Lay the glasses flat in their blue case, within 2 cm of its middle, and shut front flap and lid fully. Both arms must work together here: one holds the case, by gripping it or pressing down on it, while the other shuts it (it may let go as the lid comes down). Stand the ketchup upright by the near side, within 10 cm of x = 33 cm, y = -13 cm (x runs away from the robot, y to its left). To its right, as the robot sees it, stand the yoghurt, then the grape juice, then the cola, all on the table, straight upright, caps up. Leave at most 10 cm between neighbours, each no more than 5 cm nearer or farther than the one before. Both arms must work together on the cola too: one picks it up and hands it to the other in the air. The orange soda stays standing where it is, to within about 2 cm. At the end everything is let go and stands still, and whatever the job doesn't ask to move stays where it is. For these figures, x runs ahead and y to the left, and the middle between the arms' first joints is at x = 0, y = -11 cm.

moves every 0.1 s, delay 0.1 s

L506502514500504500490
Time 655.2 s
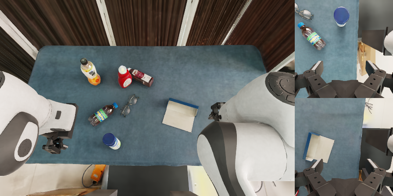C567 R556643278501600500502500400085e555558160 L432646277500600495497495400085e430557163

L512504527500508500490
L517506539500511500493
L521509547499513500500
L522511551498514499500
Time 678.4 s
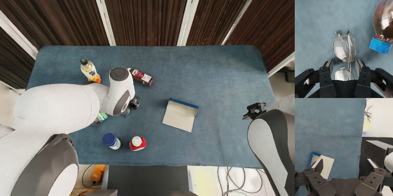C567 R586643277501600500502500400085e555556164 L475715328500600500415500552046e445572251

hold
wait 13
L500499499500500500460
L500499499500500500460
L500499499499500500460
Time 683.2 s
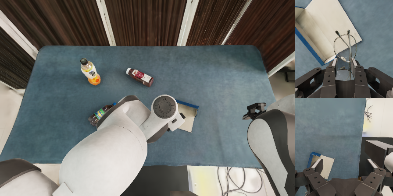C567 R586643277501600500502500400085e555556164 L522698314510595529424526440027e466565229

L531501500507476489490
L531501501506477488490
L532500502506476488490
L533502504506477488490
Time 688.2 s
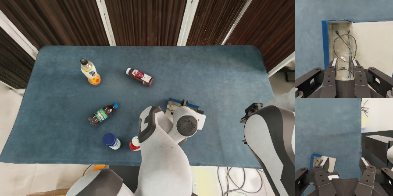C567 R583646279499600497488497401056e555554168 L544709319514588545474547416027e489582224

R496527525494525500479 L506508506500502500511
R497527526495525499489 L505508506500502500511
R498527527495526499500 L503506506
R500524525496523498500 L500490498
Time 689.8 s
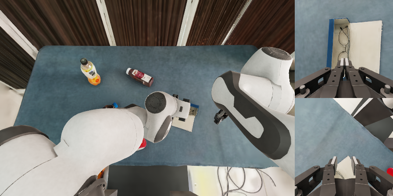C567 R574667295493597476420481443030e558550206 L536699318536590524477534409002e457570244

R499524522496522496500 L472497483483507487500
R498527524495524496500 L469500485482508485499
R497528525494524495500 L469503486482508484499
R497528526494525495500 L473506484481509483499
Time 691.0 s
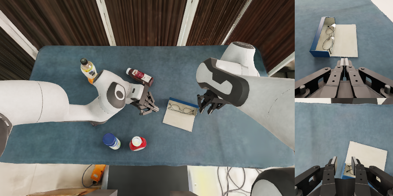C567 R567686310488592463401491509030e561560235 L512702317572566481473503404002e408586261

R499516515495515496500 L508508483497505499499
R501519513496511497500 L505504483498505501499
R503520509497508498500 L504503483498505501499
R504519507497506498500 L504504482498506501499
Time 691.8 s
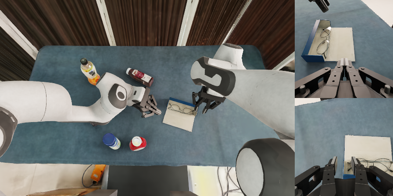C567 R564695314487590458404499527030e561567245 L516704314574563476469501405002e407590264

R506512507500504499500 L495503498
R506512507501503498500 L496501500
R506511506501503499500 L497500500
R506508506 L498499500
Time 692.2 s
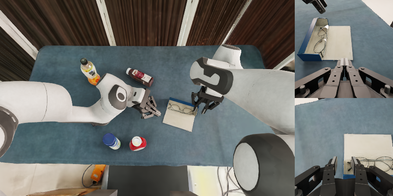C567 R564698315486589457405500530030e562568247 L515705313573563476468500405002e408590264

R506506506 L499498500
R507504506
R507504506
R506504505
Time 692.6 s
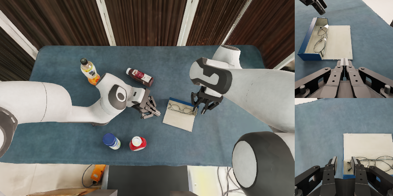C567 R564699315486589456405500531030e562569248 L514705313573564476468500405002e408589263

R505504505
R504504504
R502503503
hold
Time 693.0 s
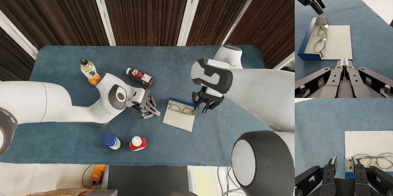C567 R566699316486590458405500532030e562569248 L514705313573564476468500405002e408589263

hold
hold
hold
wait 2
R499511501 L501504501
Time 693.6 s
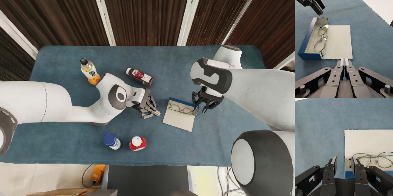C567 R566700316486590458405500532030e562570249 L514705313573564476468500405002e408589263

R498522503 L500507502
R498528502 L500511502
R499530502 L500515503
R499521501 L501516503
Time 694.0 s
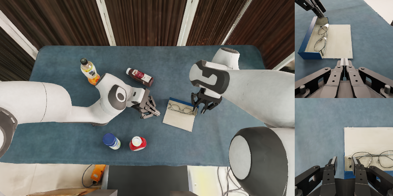C567 R565705317486590459405500532030e562571250 L514705313573565476469500405002e408589263

R500512502 L502515503
R500504502500499500470 L504512503
R500499502500499500470 L504509504
R500498502500499500473 L504508504
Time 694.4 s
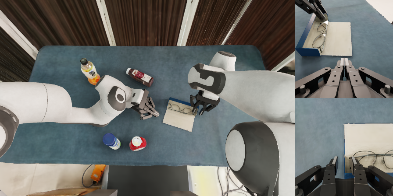C567 R565709317486590458405500532022e562574253 L513708313573564476470499405002e407591264

R500499501500500500484 L504507505
R500499500500500500494 L504507505
L504506505
L503505504
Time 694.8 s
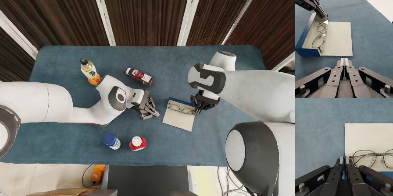C567 R565709317486590458405500531003e562574253 L513709313573564476470499405002e408592265

L501503502
L500501501
hold
L499498500
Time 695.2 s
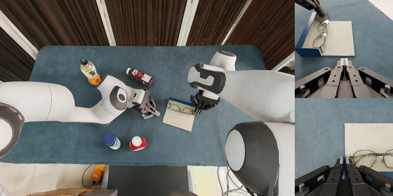C567 R565709317486590458405500531003e562574253 L514710314573564476469500405002e408593266

L499498499
R500486500497500501497 L499498499
R500473501494500502497 L499498499
R501464501491500502497 L501498499
R501459503490500503497 L503498499
R501467502493500502497 L512498501
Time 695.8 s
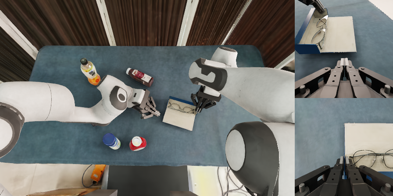C567 R565704318485588454405500531003e562574253 L514710314573564476469500405002e408593266

R501476500495500501497 L521498502
R501487497497501501497 L529498504
R501494495497501501497 L533499505
R501500494498501500497 L526501507
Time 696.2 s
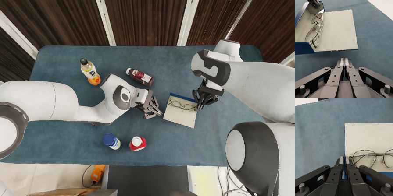C567 R565698319484586451405500531003e562574253 L519709314573564476467501406002e411594267

R500503493500501500497 L516502508
R500508492502501499497 L507503510498497501499
R499512491504501499497 L502504512498497501499
R499515491505501498497 L502503513498498500499
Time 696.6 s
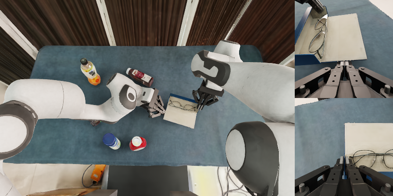C567 R565699319484586451405500531003e562574253 L524709316572565476467502406002e415595268

R498515490506501498497 L504502513
R498513490506500498497 L506501513
R497511491505500498497 L507500513
R497507491504500499497 L507500512497499500499
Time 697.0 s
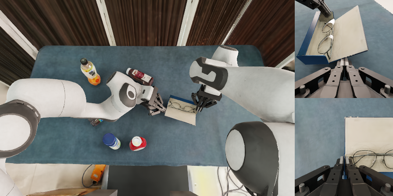C567 R566705318485588456405500531003e562574253 L524710319573565477468502405002e415596269

R498505492 L506500510497499500499
R498502493 L503496501497500500499
R498501494 L500492491497500500499
R498501495 L500477492497500501499
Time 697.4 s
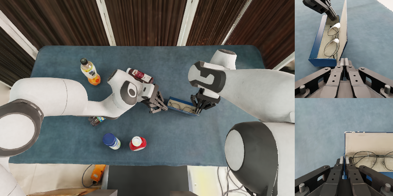C567 R565708317486589457405500531003e562574253 L525710322573565478469503405002e416597270

R498500496 L500462494497500501499
R498500496 L500459495
R498500496 L501466501
R498500496 L503477505497500501499
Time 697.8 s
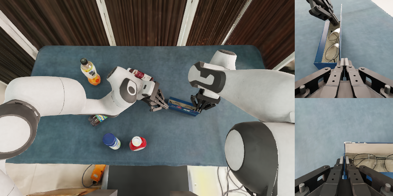C567 R566708317486589457405500531003e562574253 L525704323573564477468503405002e416595268

R498500496 L502487505497500501499
R498501496 L503493505497499500499
R498500496 L503496502497499501499
R498499497 L502497500497500501499
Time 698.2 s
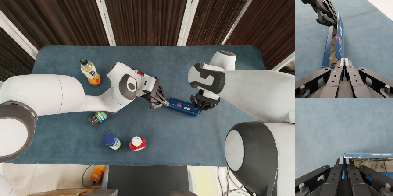C567 R565709317486590458405500531003e562574253 L526700325573564478468503405002e417592267

R500489502501500500514 L502498498497500501499
R501479505501500500513 L501498498497500501499
R504469515500500500511 L501498498497500501499
R507462524 L501498499497500501499
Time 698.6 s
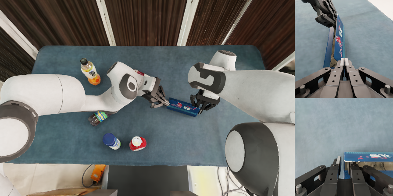C567 R565708317486590458405500531014e562573253 L526700325573565478468503405002e417592267

R508465523 L501498500
R512470529 L501498501
R514476533 L500498502
R516481538 L500499502
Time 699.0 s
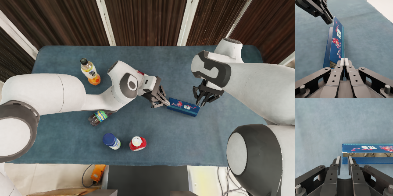C567 R567697325486591460405499531016e562573252 L527700325573564476468500405002e418592268

R514490530497500500500
R511498520497500500500 L509501503
R508504509496500500500 L517502504
R506504503496500500500 L520503504
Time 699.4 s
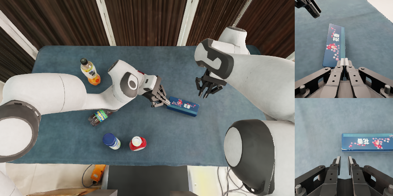C567 R569693334486591461405499531016e562575254 L527700326572565476468500405002e419593268

R505502501496500500500 L518504508
R505501500496500500500 L513505512
R505500501 L508506516
R505500501 L505506516
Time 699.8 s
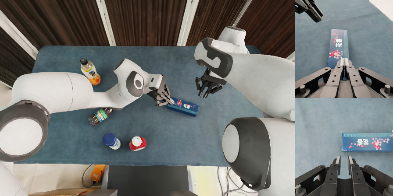C567 R570693334486590459405499531016e562577256 L532700327572566476468500405002e423594269

R504501501 L504506514
R502500500 L504505512
L504507507
R498499499 L503510503
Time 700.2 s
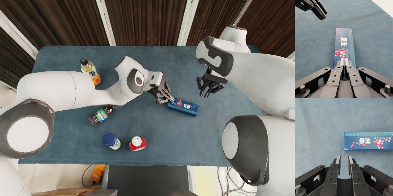C567 R571694334486590458405500532016e563578257 L533701331572565476468500405002e424596270

R498499499 L502510501
R498499499 L501508500
R498499499 L501505502
L502503502
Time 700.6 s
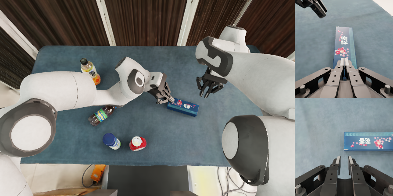C567 R571694334486590458405500531016e563579257 L533703331572565475468499405002e425597271

L502503503
L502503502
L502502502
L502502501
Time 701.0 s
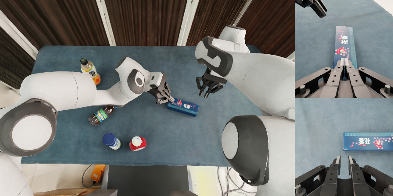C567 R571694334486590458405500531016e563579257 L533703331572565475468499405002e425598271

L502500501
hold
hold
hold
hold
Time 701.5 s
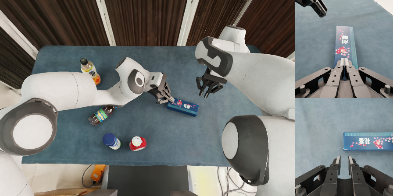C567 R571694334486590458405500531016e563579257 L533703331572565475468499405002e425598271

hold
hold
hold
hold
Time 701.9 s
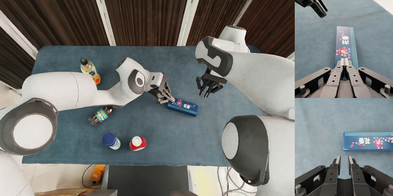C567 R571693334486590458405500531016e563578257 L534703331572565476468500405002e425599272

hold
hold
hold
hold
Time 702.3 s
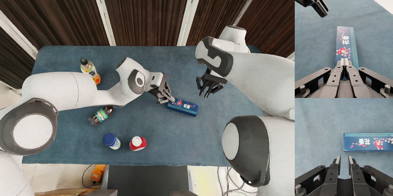C567 R571693334486590458405500531016e563578257 L534703331572565476468500405002e425599272

hold
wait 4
R501495502 L495486497499499501540
R501489503 L490472497500499502540
R502483505 L485459496500499503540
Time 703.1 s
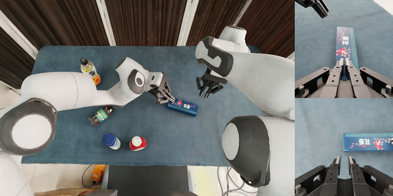C567 R571693334486590458405500531016e563578257 L534702331573564476468500405010e424598271

R502484504 L484462495499499504540
R501488502 L476466484498498508540
R500492501 L469471475497496512540
R500496500 L463474467496495515540
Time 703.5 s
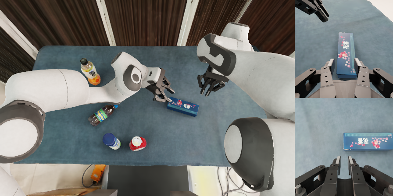C567 R571689335486590460405500531016e563576255 L530693332572566478469502405046e421591267

L467479470496495513535
L464479469497494515526
L462479467497494515517
L459479465498493517507
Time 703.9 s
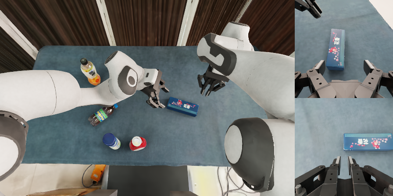C567 R571689335486590459405500531016e563576255 L522688325566572479473497404081e421579259

R500499503 L464481470498493514500
R501501503 L462480469498493515500
R501502503 L460479467498492516500
R501504502 L457478465498492517500
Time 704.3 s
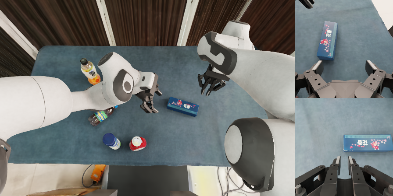C567 R571688335486590458405500531016e563576255 L514683318558580482477494403085e423568248

R501504502 L463481470499492514500
R501503501 L462480470500492515500
R500502501 L460479468500491515500
L457477466500490516500
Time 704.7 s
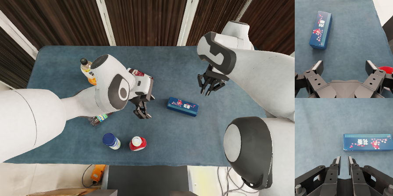C567 R571689335486590458405500531016e563577256 L505679310549586484483492402085e428559234

L463479471500491514500
L462478471501491515500
L461477470501490516500
L459476468501489516500
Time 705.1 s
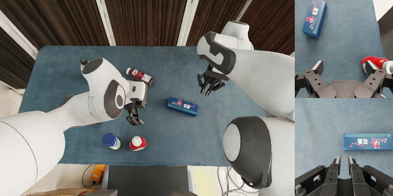C567 R571689335486590458405500531016e563577256 L495675303539591486489490401085e437553218

L465478473502490513500
L464476473503490513500
L463474472503490513500
L462472469504489514500
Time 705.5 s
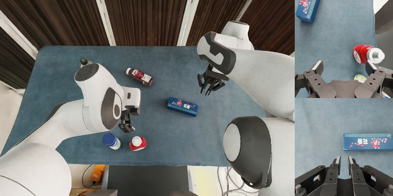C567 R571689335486590458405500531016e563577256 L485672296528595489496490401085e447552202

L470474474504490511500
L471473472505490511500
L471473471505490511500
L471473470505490510500
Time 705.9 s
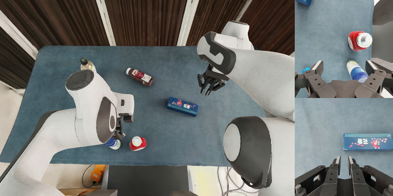C567 R571689335486590458405500531016e563577256 L475667289516598492503492400085e455554186

L472474472505491510500
L481479479504493507500
L484487482504494506500
L487493484503494505500
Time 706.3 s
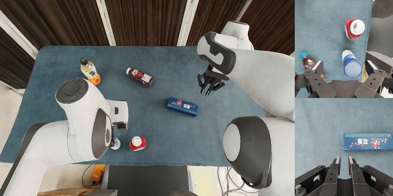C567 R571689335486590458405500531016e563577256 L468663283508600496509495401085e460559173

L489497485502494504500
L490498487502495503500
L493497489502495503500
L494497491503495503500
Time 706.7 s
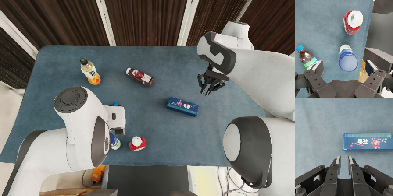C567 R571689335486590458405500531016e563577256 L464665280504600497512497401085e462561169

L495496492503496502500
L496496493504496502500
L496496494504496502500
L498495496504496502500
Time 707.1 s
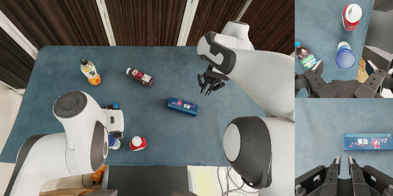C567 R571689335486590458405500531016e563577256 L461666277501600497514497401085e463563167

L500494498504497501500
L502493499503497501500
L503492500503497500500
L503492500503497500500
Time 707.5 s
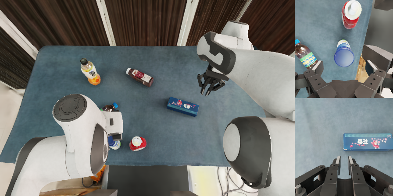C567 R571689335486590458405500531016e563577256 L460667276500600497515497401085e463563165

L503492500503498500500
L503493500503498500500
L502495500
L500497500
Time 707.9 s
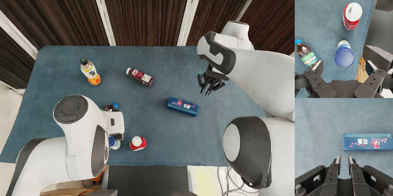C567 R571689335486590458405500531016e563577256 L461665277500600499516499401085e463564163

hold
hold
hold
hold
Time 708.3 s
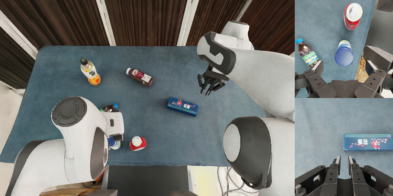C567 R571689335486590458405500531016e563577256 L461665276499600501517501402085e463565162

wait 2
L501516500
L502531500
L502531499
L505536498
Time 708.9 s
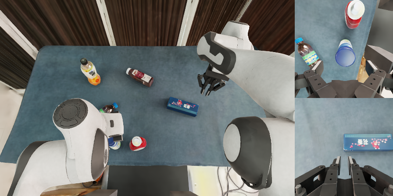C567 R571689335486590458405500531016e563577256 L460668277498600501517502401085e462564163

L507538500
L507535501
L506531501
L505521501499499498500
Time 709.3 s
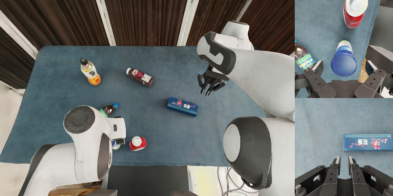C567 R571689335486590458405500531016e563577256 L460678276498600501516502401085e461561169

L504512502
L503506503499498498460
L503503503499498498460
L503502503500498498460
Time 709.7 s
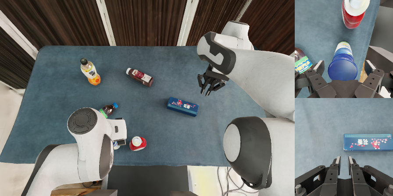C567 R571689335486590458405500531016e563577256 L461681276499600500516501401076e460559173

L503501503500499499460
L503500503500500499460
L502500502500500499460
L502499501500501499460
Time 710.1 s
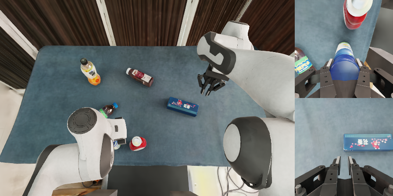C567 R571689335486590458405500531016e563577256 L461682276499600501517501402043e460559174

L502500501499501499460
L502500500499501499460
Le503501500
Le503502499
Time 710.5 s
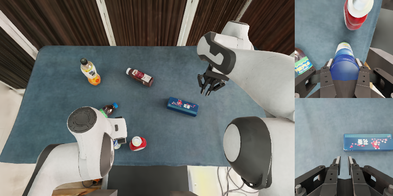C567 R571689335486590458405500531016e563577256 L461682277500600500517500402042e461559174

hold
hold
L501479506500499500490
L502459513
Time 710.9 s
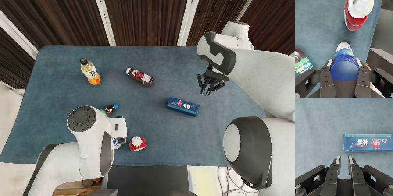C567 R571689335486590458405500531016e563577256 L462682277500600500517500401042e461559175

L503456528500497501490
L501459541502495502490
L500469547501494503490
L499482535500494503490
